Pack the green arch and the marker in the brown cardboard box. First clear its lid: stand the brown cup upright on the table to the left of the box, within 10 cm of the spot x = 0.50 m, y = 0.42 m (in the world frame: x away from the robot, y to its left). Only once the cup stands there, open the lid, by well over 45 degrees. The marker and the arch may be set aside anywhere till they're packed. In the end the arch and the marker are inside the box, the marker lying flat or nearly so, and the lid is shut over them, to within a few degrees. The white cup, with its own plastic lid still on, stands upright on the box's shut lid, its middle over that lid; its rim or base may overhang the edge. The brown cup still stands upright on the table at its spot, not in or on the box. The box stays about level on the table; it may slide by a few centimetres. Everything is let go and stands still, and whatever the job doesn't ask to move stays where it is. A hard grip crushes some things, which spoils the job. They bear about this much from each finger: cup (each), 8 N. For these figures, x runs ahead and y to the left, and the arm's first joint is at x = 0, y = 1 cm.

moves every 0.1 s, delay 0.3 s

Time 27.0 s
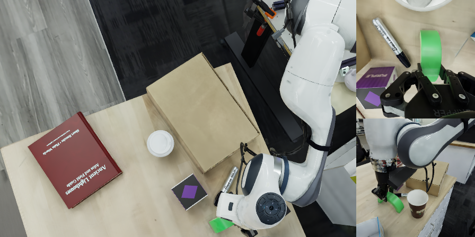C578 R538822246489599493551500414044e587722358

hold
hold
hold
hold
hold
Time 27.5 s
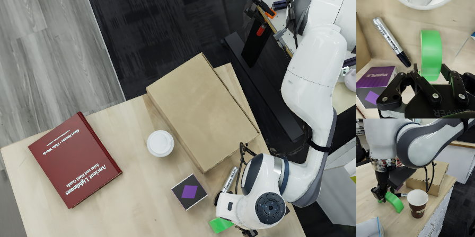C578 R538822246489599493551500414057e588722358

hold
R499492500
R500485500
R501470509
R502461518500500501500
R502470537499499502460
R504486551499499502460
R504498558498499502460
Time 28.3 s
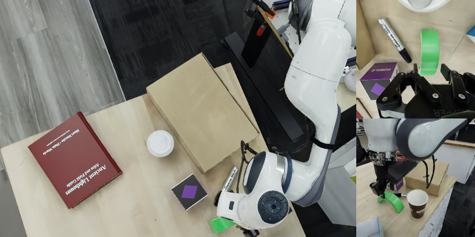C578 R537813247488599493551500414057e589717361

R504495556497499502460
R505492555498499502464
R505493555498499503473
R504493554498499503482
R504493555497499503491
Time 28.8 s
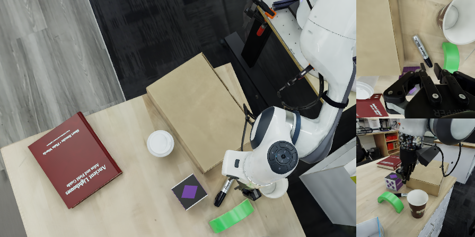C578 R538806273483598490552501415022e597697380

R503493555498500502500
R504493554498499502500
R504493554498499502500
R504493555497499503500
R504493555498499503500
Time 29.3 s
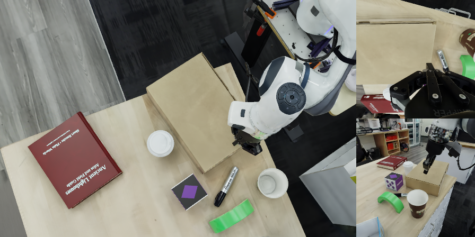C578 R539802299478597487553500415000e608685398

R504493554498499503500
R503493551498499502500
R503494550498499502500
R502496535
R501497522499500501500
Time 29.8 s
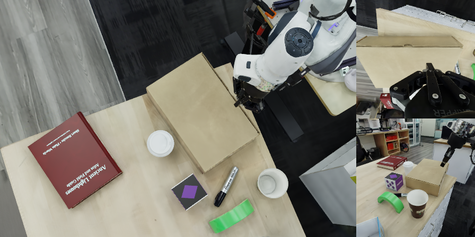C578 R541798331473595483555500416000e626681419

R500499507
R500500503
hold
hold
R501515501
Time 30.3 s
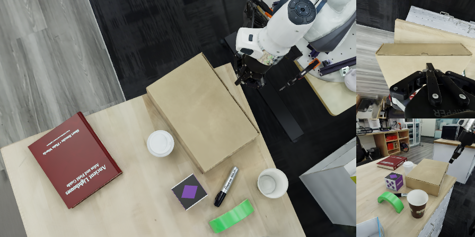C578 R542796344472594481555500416000e634683429

R502530501
R501525500
R499522499
R500525501
R498529500
R495521497
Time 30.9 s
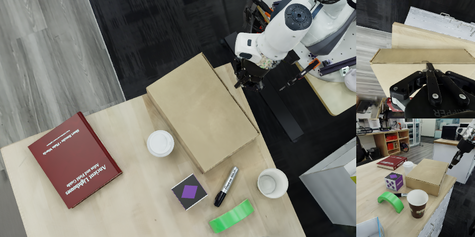C578 R543805344472594481555499417000e629682424

R494507496
R494505496
R494503496
R494502496
R495501496
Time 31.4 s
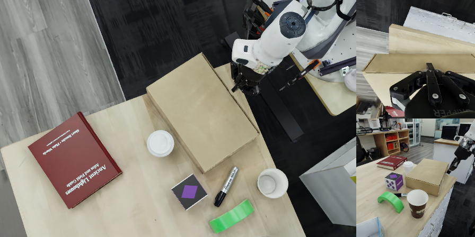C578 R542815344472594481555500417000e622681416

R496502497
R497503498
R498503498
R498503499
R498503499
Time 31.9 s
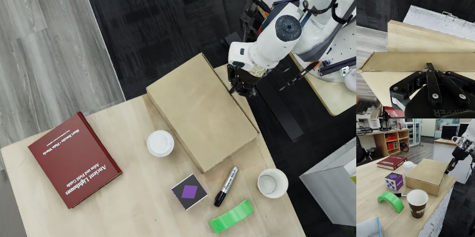C578 R539816342472594481555500417000e619682414

R498502499
R498501499
R498499499
R499498499
R499495499
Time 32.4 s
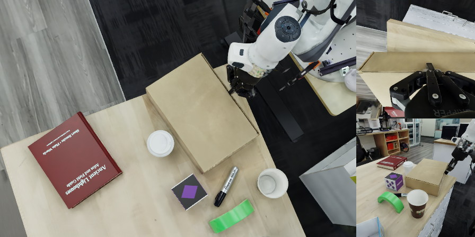C578 R539816342472594481555500417000e618682413

R499493499
R499491500
R499491500
R499490499
R499488499
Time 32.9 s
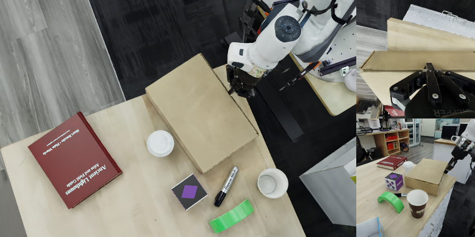C578 R538815342472594481555500416000e619682414

R498487499
R498487499
R498488499
R498488498
R498488498
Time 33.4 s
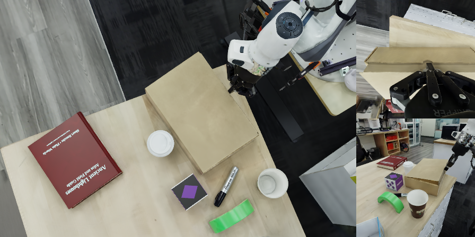C578 R538809341472594481555500416000e623681418

R497488498
R497488498
R497488498
R497488498
R497489498
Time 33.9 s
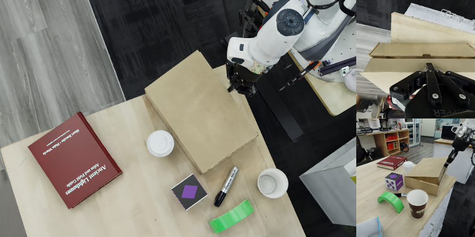C578 R537803340471594481555500416000e626681421

R497489498
R496488497
R496488497
R496488497
R496489497
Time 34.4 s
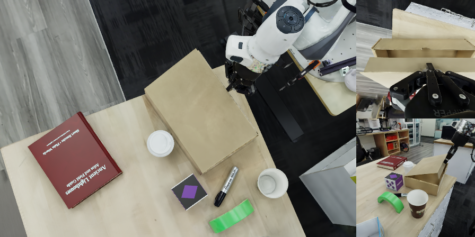C578 R535797339471594481555500416000e627681423

R495489497
R495488497
R494487496
R493485495
R492485494
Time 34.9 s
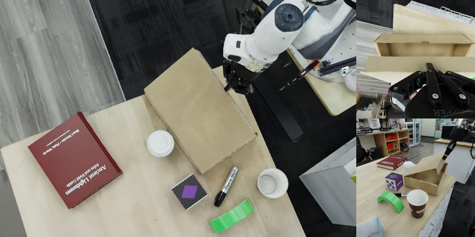C578 R533792338471594481555500416000e628682424

R490483493
R487483492
R484481490
R483481488
R479479485502500498500
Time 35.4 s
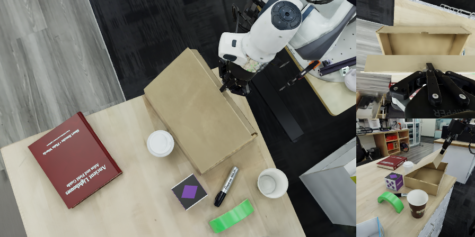C578 R528783335471594481555500416000e627682423

R476479483502500497500
R471478481503500496500
R470480480503500496500
R471484480503500496500
R471487481502500497500
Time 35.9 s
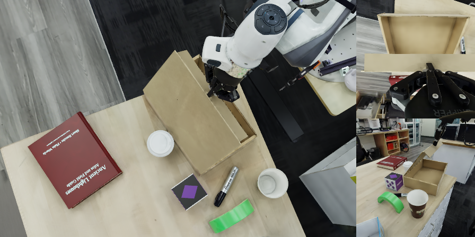C578 R518772328473595483555500416000e621681418

R481493487
R480494487501500497500
R476494485502500497500
R477494485502500497500
R481497487
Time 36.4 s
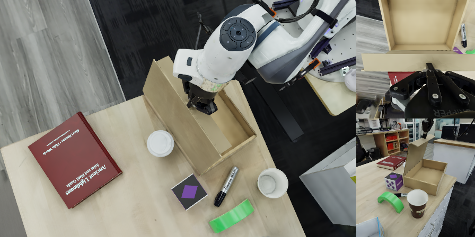C578 R505765319478597486555500416000e609684407

R484498490501500498500
R487499492
R492500496
R495500498501500499500
R496498499
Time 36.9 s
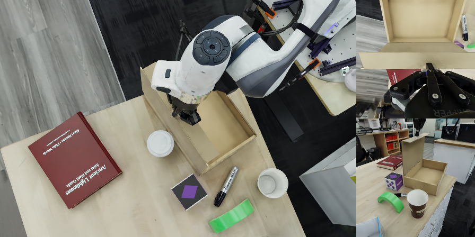C578 R495762312481597487555500417000e600687399

R497496499
R499491501
R500487501
R500484501
R500483501
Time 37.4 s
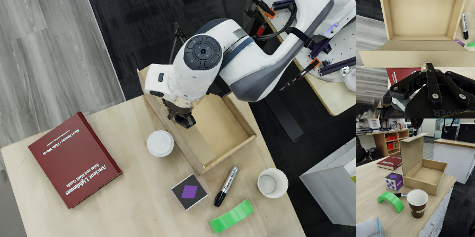C578 R493761311482598488555500417000e597689396

R500490501
R500497501
R499502501
hold
hold
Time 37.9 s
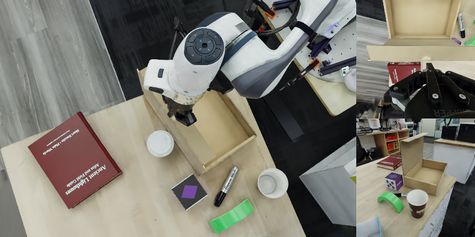C578 R493754311483598488555500417000e597689396

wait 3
R508499501500500500540
R516498502500500500540
R536501500501500499540
R549505498501499499536
R553515490502497498528
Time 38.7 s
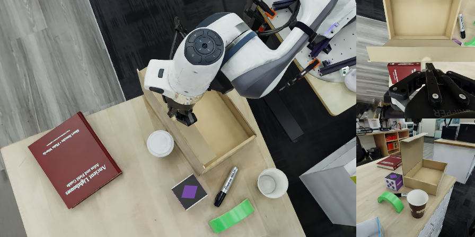C578 R494755311483598488555500417007e598688397

R549521485503496498519
R541529477504495496511
R538531473504494496500
R533533472504493496500
R533533471504493496500
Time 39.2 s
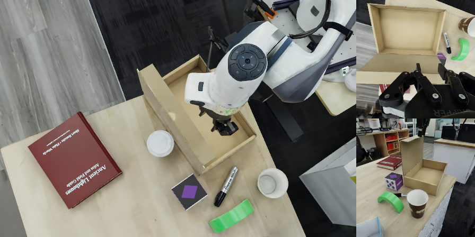C578 R519761306488599491560500420046e607685401

R530535470503493496500
R526538469503493496500
R516543469503491497500
R510544468503490498500
R499546471502490499500
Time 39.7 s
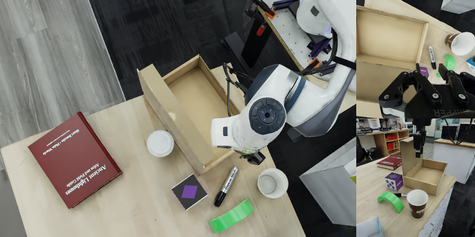C578 R537780290497600497571500429048e603689391

R492546473501490500500
R487545475500491500500
R487544475500491500500
R490530482500493500500
R493518488500496501500
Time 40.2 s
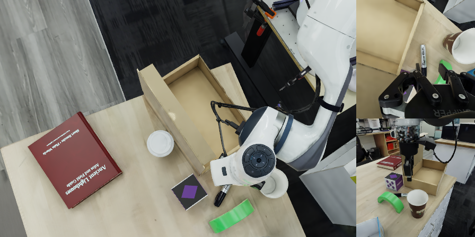C578 R539805275501600500582500443048e594700376

R497503496
hold
hold
hold
R500505500
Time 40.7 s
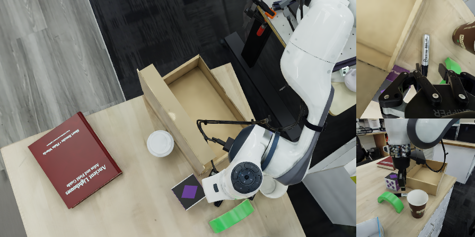C578 R535817269500600500587500451048e589709368

R501510500
R500523500
R499531500
R499530499
R499523499
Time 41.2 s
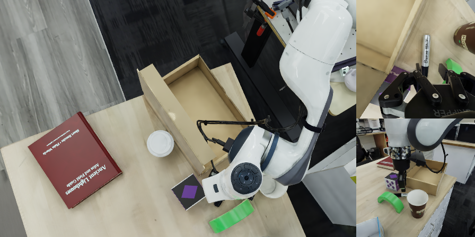C578 R535820269500600500587500451048e588710367

R500512500
R500508500
R500504500500500500460
R500502500500500500460
R500500500500500500460
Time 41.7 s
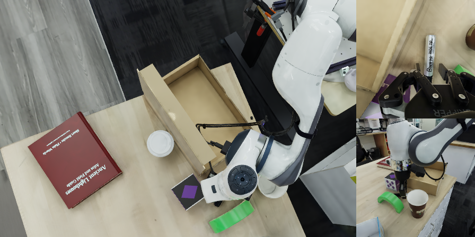C578 R535832268500600500587500451048e586715364

R500501500500500500464
R500501500500500500474
R500501500500500500479
R500496500500500500480
R500490500500500500480
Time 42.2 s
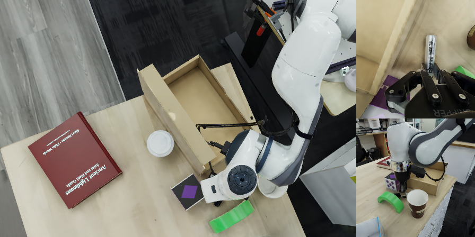C578 R535833269500600500587500451020e586715364

R500477500
R501467501
R502472501
R502483502
R501496501
hold
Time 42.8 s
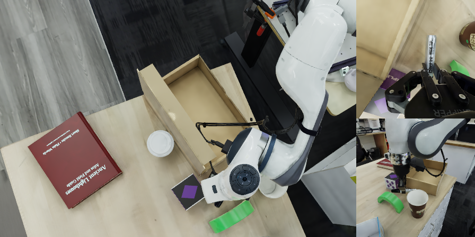C578 R534823268500600500587500451020e587712366

hold
hold
hold
hold
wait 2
R503494503500502500490
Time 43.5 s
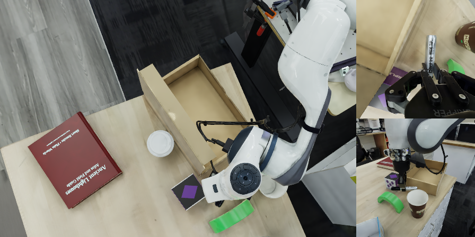C578 R535821268500600500587500451020e588711367

R506488506500505500490
R512476514500511500490
R516469519500516500490
R516468523500518501490
R513473523501519501490
R508482522500519500490
R504485520500518500490
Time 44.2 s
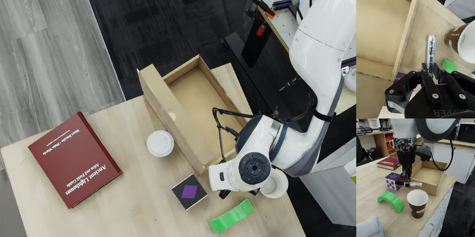C578 R540810274501600500576499435020e593702374

R500490521500518500490
R498494520500519500490
R496498520500519501490
R495498519500518501490
R495499520500518501490
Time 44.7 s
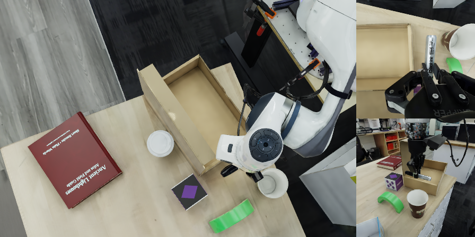C578 R543800286501600500549500413020e600693383

R494498520500519500490
R494499520500519500490
R495498519500518501490
R495499519500518501490
R494499520500519501490
